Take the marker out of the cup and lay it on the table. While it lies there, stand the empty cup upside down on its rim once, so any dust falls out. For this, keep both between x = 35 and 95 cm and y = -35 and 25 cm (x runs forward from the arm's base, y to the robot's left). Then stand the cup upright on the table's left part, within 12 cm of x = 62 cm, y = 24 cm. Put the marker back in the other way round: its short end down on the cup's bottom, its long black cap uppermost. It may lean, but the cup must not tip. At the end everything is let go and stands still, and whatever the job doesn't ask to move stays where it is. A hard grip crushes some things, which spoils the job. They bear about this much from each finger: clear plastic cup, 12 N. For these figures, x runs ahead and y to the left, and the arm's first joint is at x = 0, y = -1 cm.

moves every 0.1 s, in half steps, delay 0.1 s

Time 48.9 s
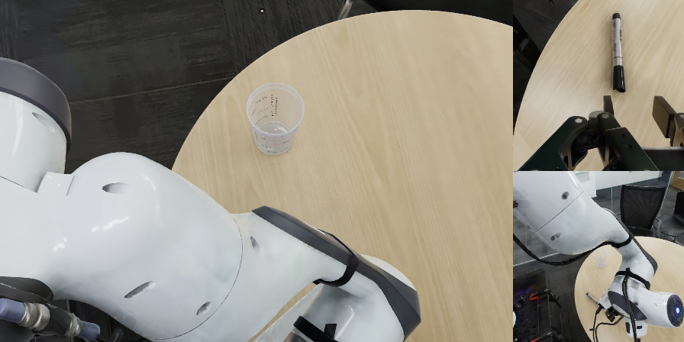C568 R505753291463582544576499565044e452611288

R498506498
R500506498
R499504496
R501504496
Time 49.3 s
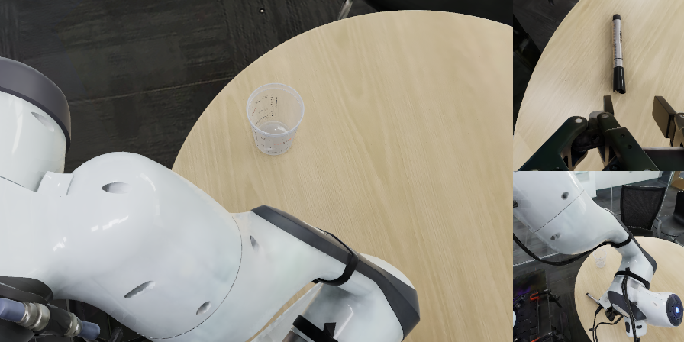C568 R505753292463582544575499566044e451611288

R502504498
R502504498
R502504500
R491528511
R481554525498498502500
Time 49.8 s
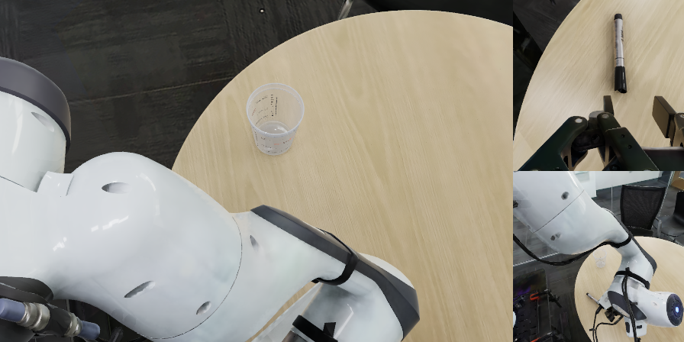C568 R504753291463582543575499566044e452611288

R476564532
R471574536
R473574536
R476566534
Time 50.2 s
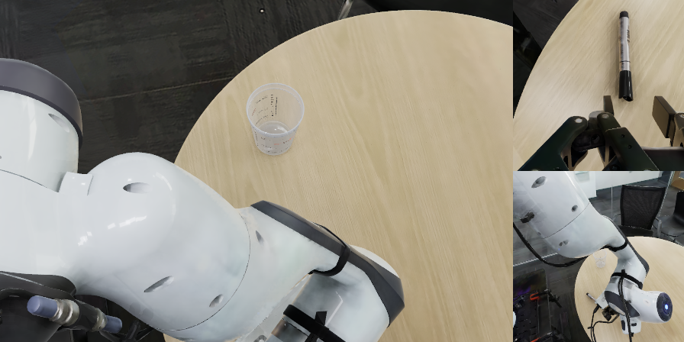C568 R501761295461582541574502567044e454614289

R483550526
R489542520
R494536517
R496532515
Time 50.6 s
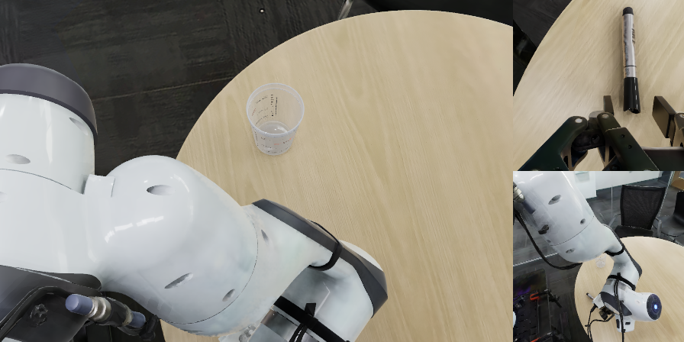C568 R498769298460582541575503567044e456618290

R496530515
R496528513503498495500
R498526512505498495500
R498526512505498495500
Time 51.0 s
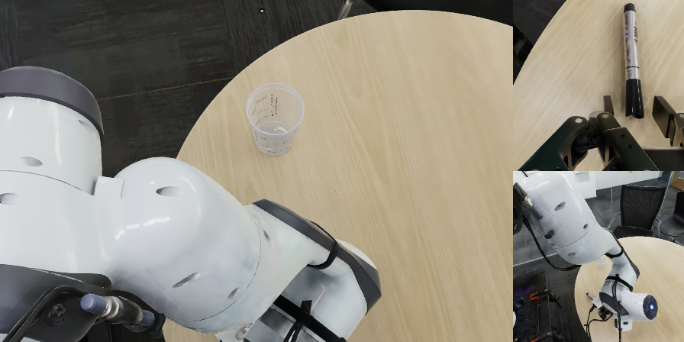C568 R496772299460582541575503566044e457620291

R500526512505498495500
R499522510503498495500
R503518508
R505512507
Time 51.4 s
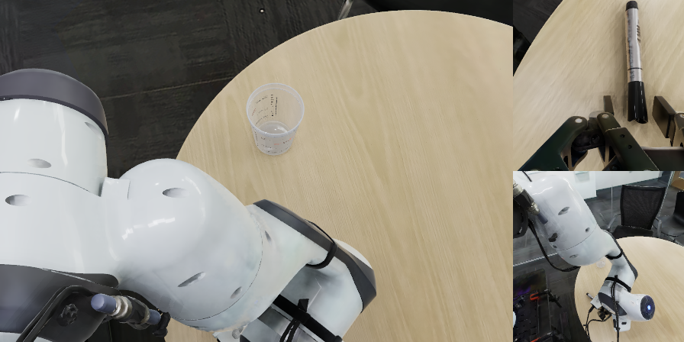C568 R495775300460582541575503566044e458621291

R505508505505498495500
R507506505505498495500
R507506505506498497500
R505506503
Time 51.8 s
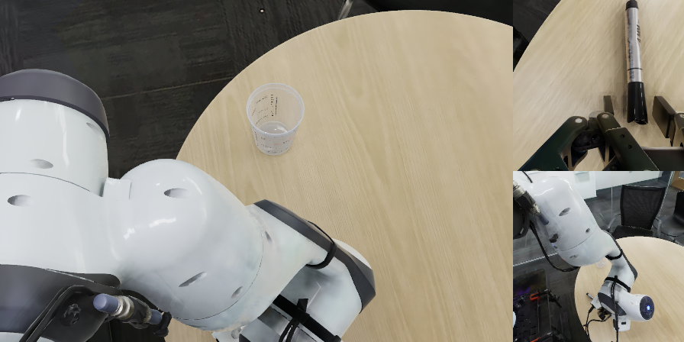C568 R496775301461582542574502567044e458622291

R504506501
R502504500
hold
hold
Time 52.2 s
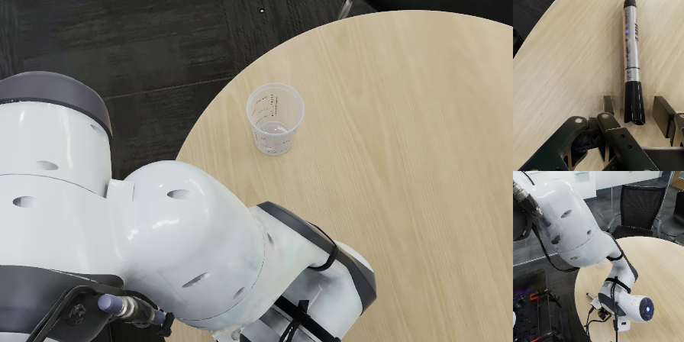C568 R496776301461582543574500567044e458623291

hold
R498496500
R498496502
R496496503
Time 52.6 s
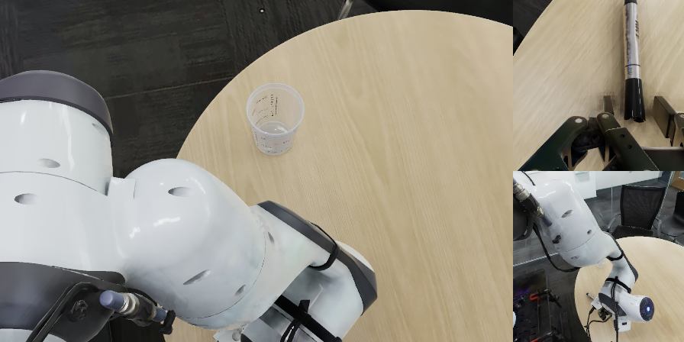C568 R496777301461582542574500567044e458623292

R498496502
hold
hold
hold
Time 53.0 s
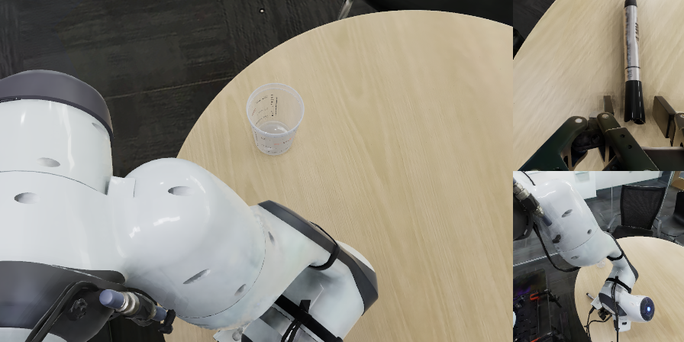C568 R496776301461582542574500568044e458623292

hold
R500500500498502500460
R500500500498502500460
R500500500498502500460
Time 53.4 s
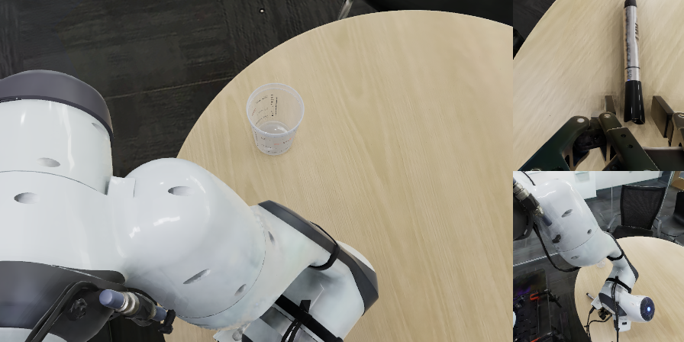C568 R496776301461582542574500567036e458623292

R500500500498502500470
R500500500498502500480
R500500500498502500483
R500500500498502500483
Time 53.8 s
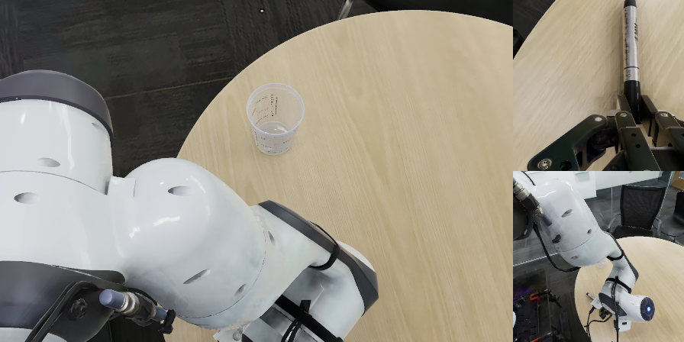C568 R496776301461582543574500567017e458623292

R500500500500500500483
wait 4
R501478504497500496490
R501458508495500495490
R504418518491500491490
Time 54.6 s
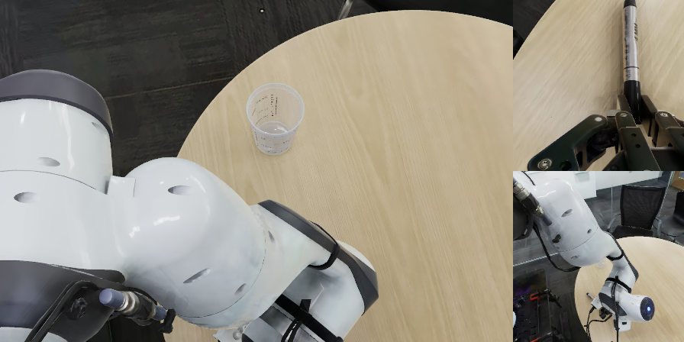C568 R496776301461582542574501567017e458622292

R501384524488500489490
R502360542481500482490
R497348555475500477490
R496354575466500470490
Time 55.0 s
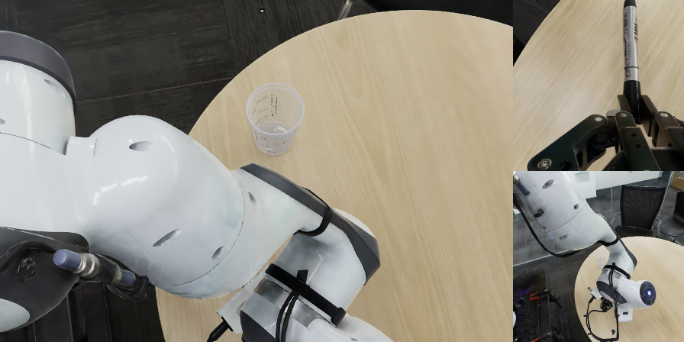C568 R500763306466586538575500566017e451612296

R492362588461498467490
R491374598457498464490
R494384602456498462490
R500390601456498460490
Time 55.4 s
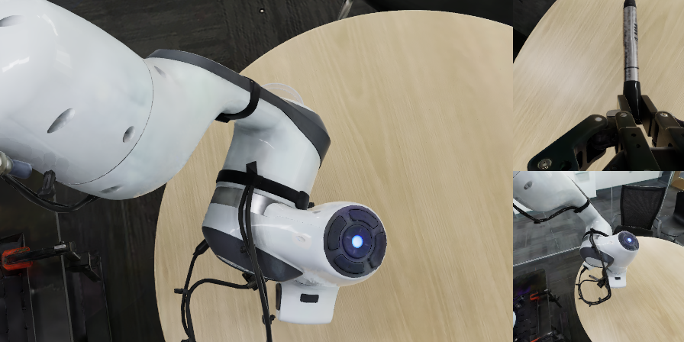C568 R503745321480596520575501567017e435597304

R505394598458500457490
R511394597458500457490
R513396597458500457490
R518396601460500457490
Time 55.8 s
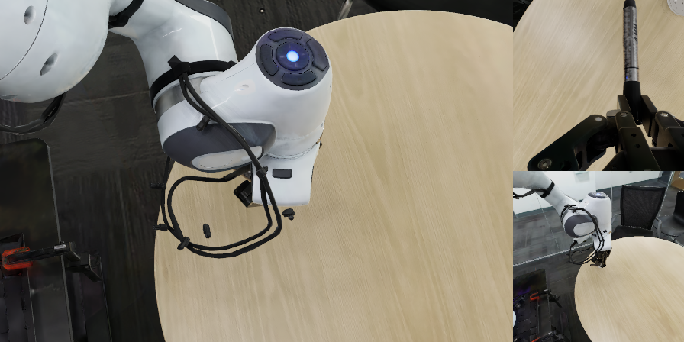C568 R505730338500600497574502567017e420589311

R524396604460500457490
R528412599460500461490
R533426596459500465490
R538464588461500469490
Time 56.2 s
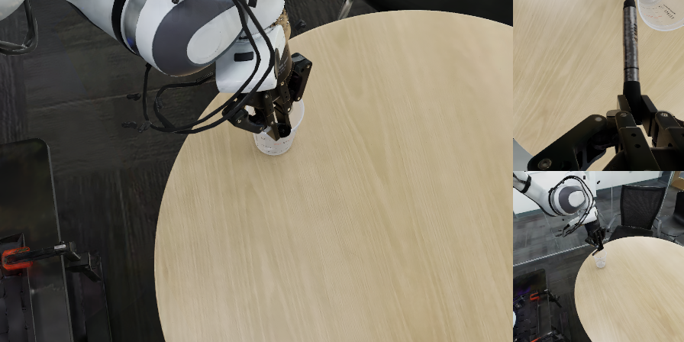C568 R506716355521595478574499567017e411588316

R544498585464500471490
R544524569468500476490
R542536557471500480490
R537526535478498487490
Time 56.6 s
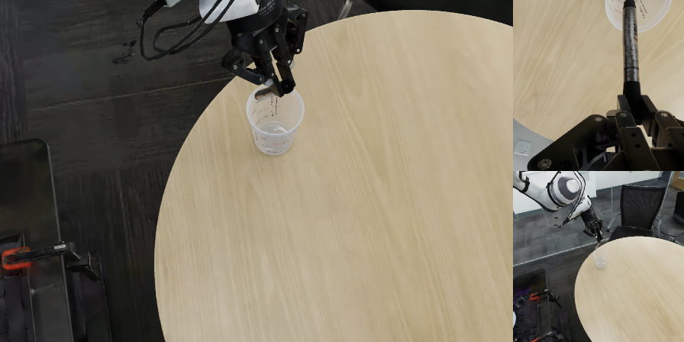C568 R508713367531589467575499567017e408592325

R531512518485498490490
R525500505489498493490
R518492498494498497490
R514490496494498497490
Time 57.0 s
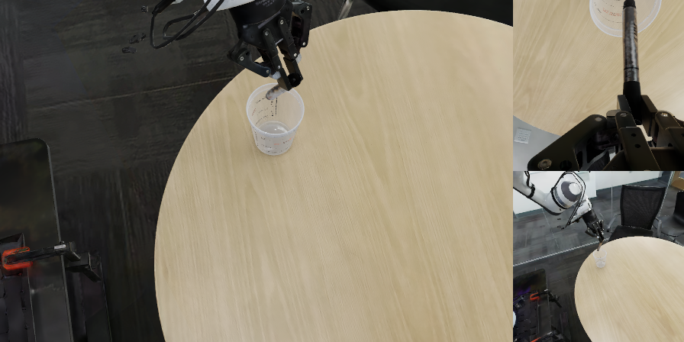C568 R511718371535585461575499566017e409598334

R511490494494498499490
R508494497
R504498499
hold
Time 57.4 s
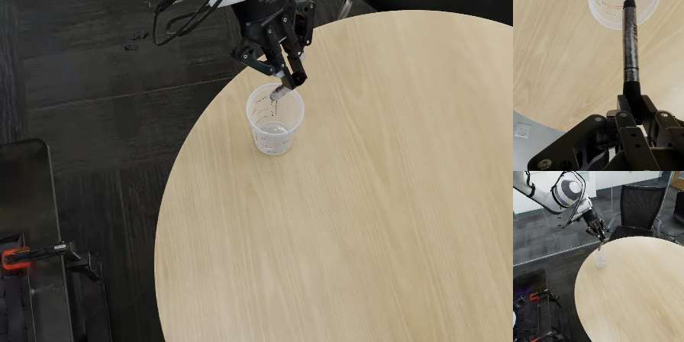C568 R512716371536584460575500567017e409598334

R502504500
R500506500
R500504500
hold
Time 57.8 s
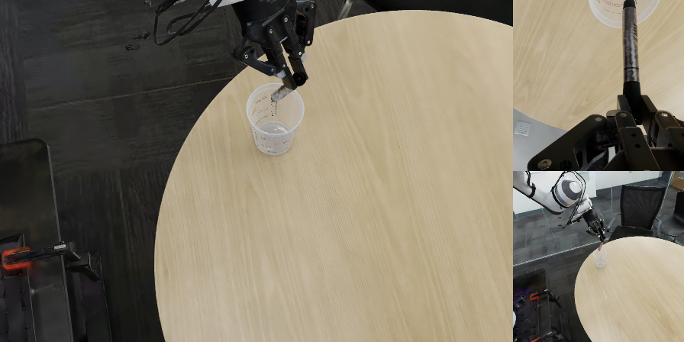C568 R512716371537584459574500567017e409599334

hold
hold
hold
hold
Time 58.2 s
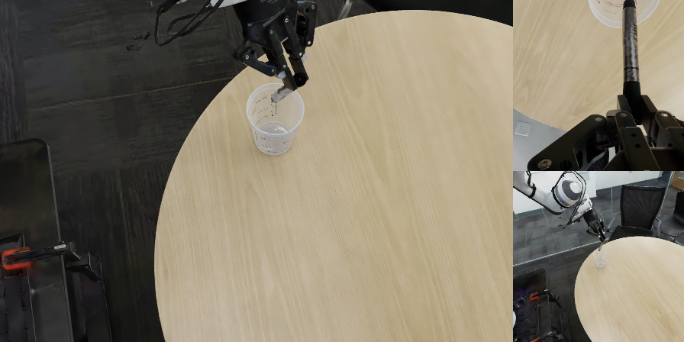C568 R513717371536584459574500567017e409599334

hold
R498530500
R496558501
R496586503
R499578504
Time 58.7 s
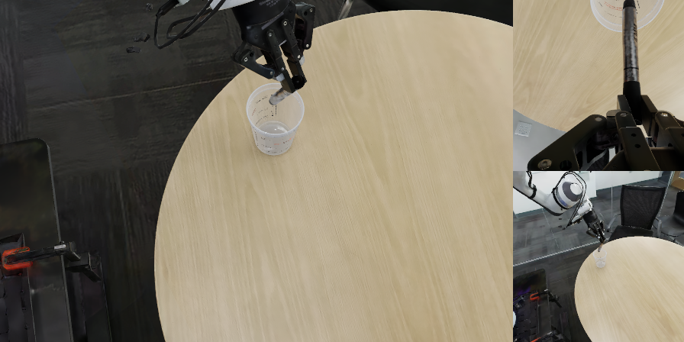C568 R512720371536584458574502567017e410600335

R501588506
R501586510
R500586512506502497490
R502568512506502497490
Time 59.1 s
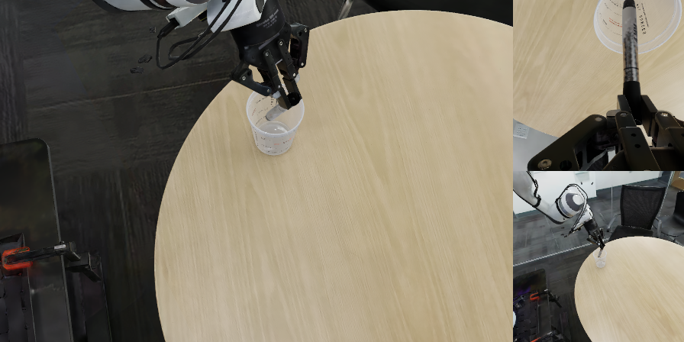C568 R511731370536583458573503568017e412605340

R504560512506504497490
R504552514508504497490
R504546514508504499490
R504542512508502499490
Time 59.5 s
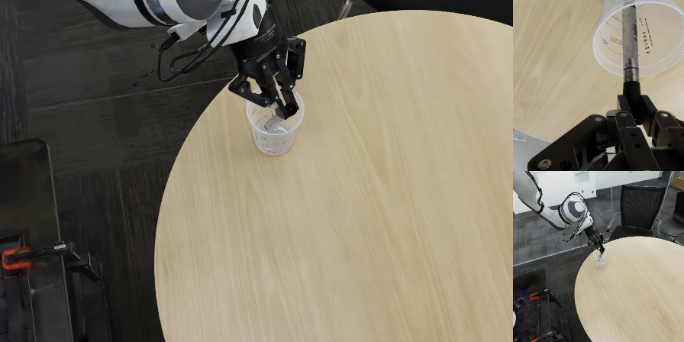C568 R510740371536583457573503568017e413610343

R504538512506502499490
R503532510506504499490
R502530512506504499490
R502530512508504497490
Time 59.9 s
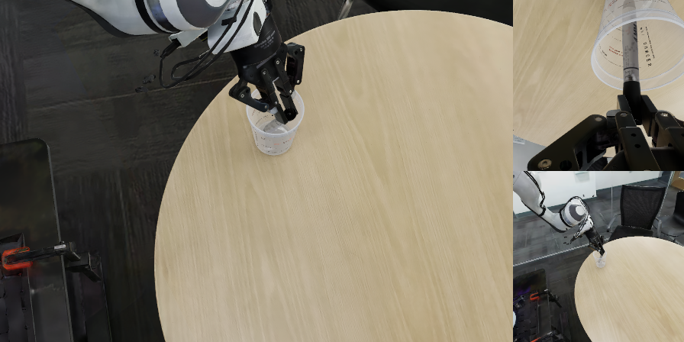C568 R510744371536583457573503568017e414613345

R501530510508504497490
R503526508508502497490
R503520508506502499490
R503514508506502499490
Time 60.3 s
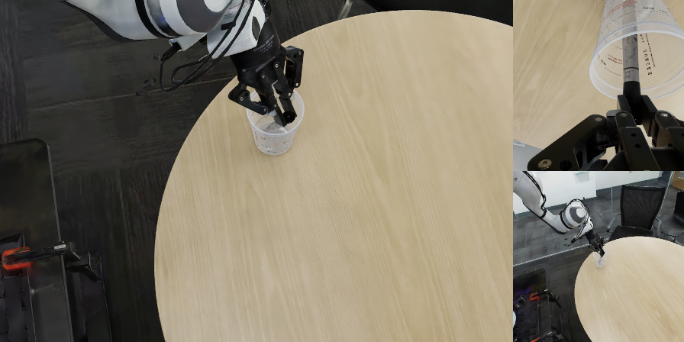C568 R510747371536583458573502568017e415615346

R503508508506504499490
R503508508506504499490
R503508508506504499490
R503508506
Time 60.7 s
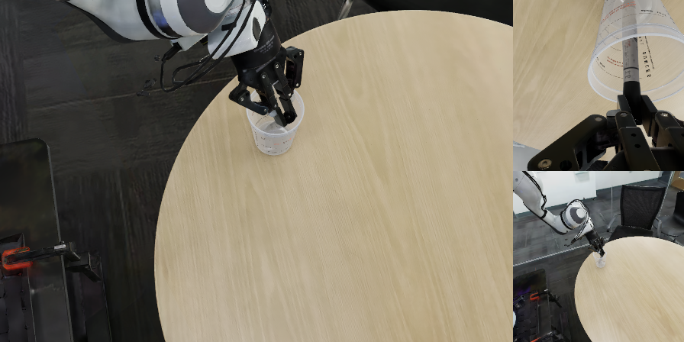C568 R510748372536583458574502567017e415615346

R503506504
hold
hold
hold
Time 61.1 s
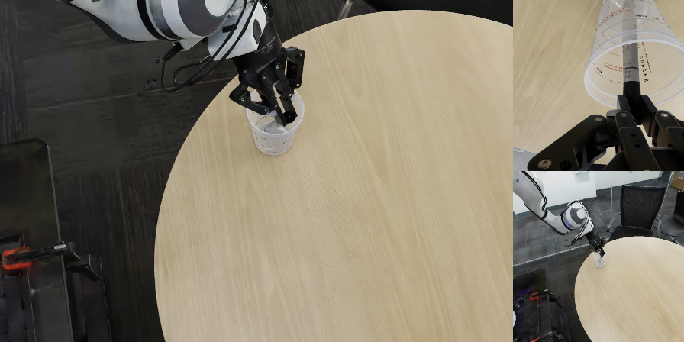C568 R510749372536584459574501567017e415616346

hold
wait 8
R498498500500498500520
R498498500500498500520
R498498498500498500520
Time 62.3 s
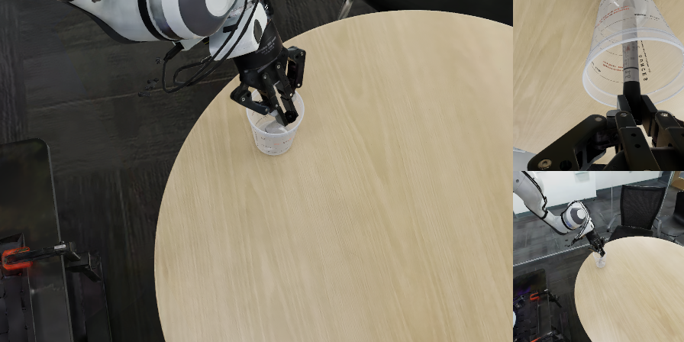C568 R511749373536584459575500567021e415616347

R498498498500500500511
hold
hold
hold
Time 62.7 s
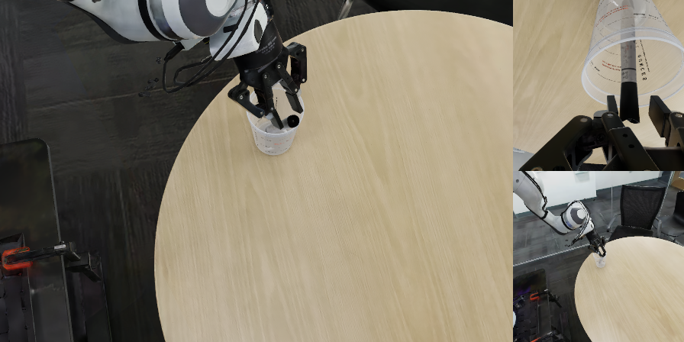C568 R511749373536584460575500567037e415616347

hold
hold
R498500498
R497500496
R497500496
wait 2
R491478509
R484458518
R470420532
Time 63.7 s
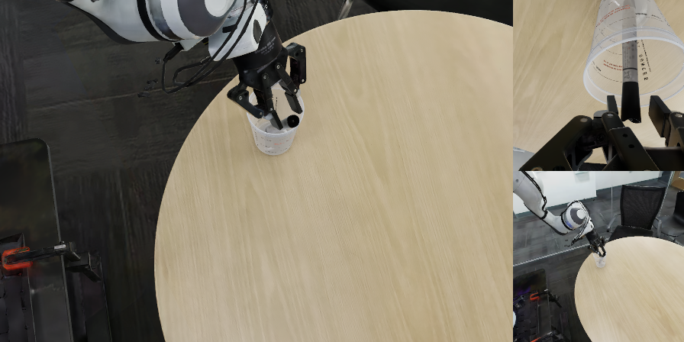C568 R511748373536584460574500567037e414615346

R459388538
R451368537498502502540
R448360533496502503540
R456380520496502503540
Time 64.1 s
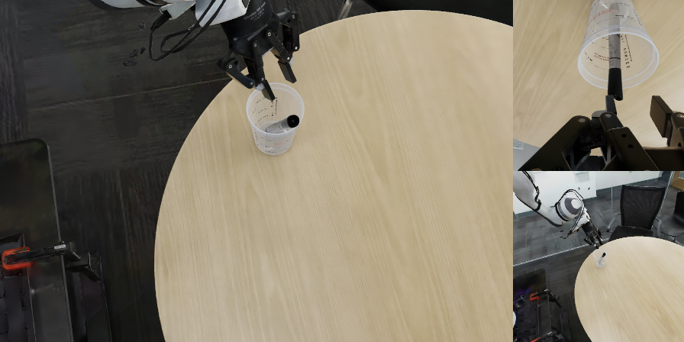C568 R507735380538584461574498567044e410609344

R465402509496500503540
R479440497494500503530
R490466489494500503521
R496484486494498503511
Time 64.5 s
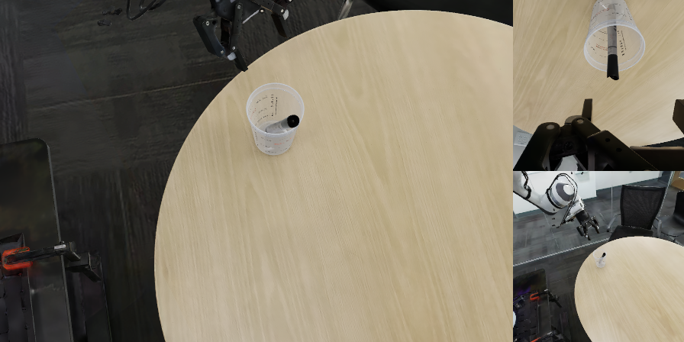C568 R502721384537585462575498566082e406602339

R498490486494498501500
R498490488494498501500
R501488490494498501500
R499488492
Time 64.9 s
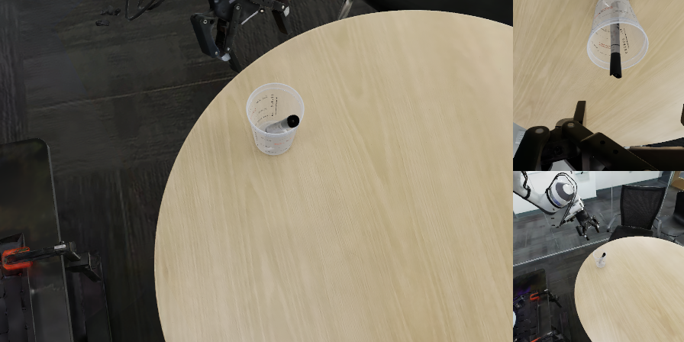C568 R502721383537584461575499567089e405601338

R499490496
R500492500
hold
hold
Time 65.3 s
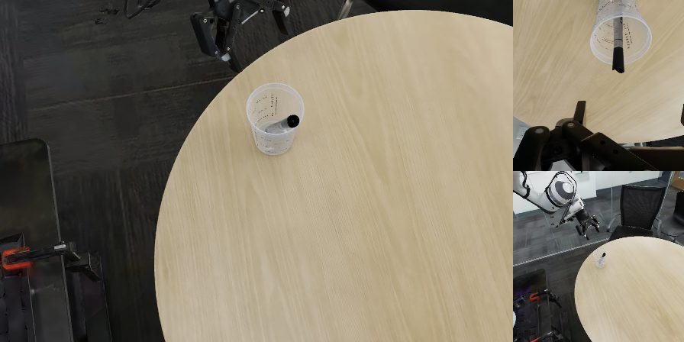C568 R502720382537584459574500567089e405601338

R500502502
R500504502
R501504504
R500504502
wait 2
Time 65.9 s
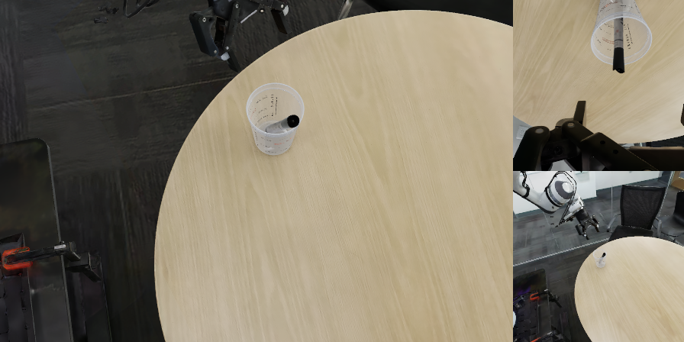C568 R501720382536584459574500567089e405601338

hold
hold
hold
hold
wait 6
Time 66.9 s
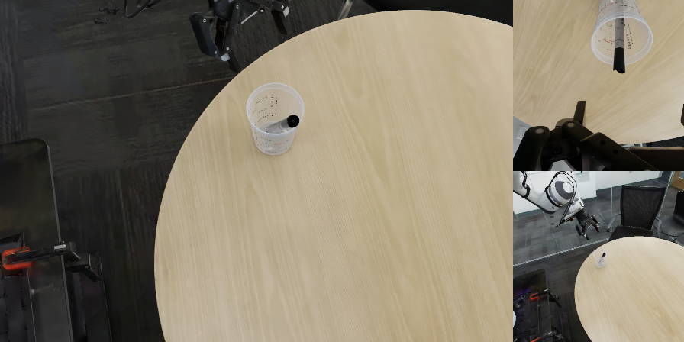C568 R501720382536584459574500567089e405601338

hold
hold
hold
hold
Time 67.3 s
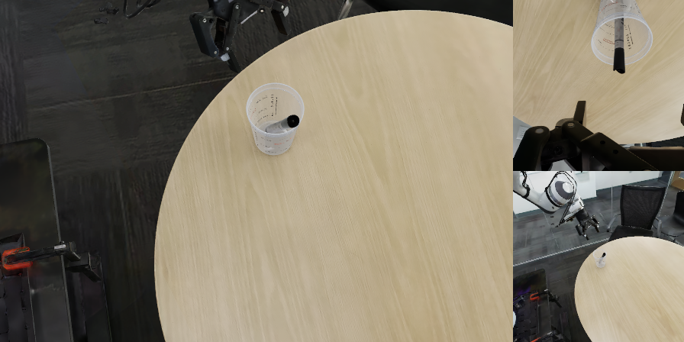C568 R501720382536584459574500567089e405601338

done
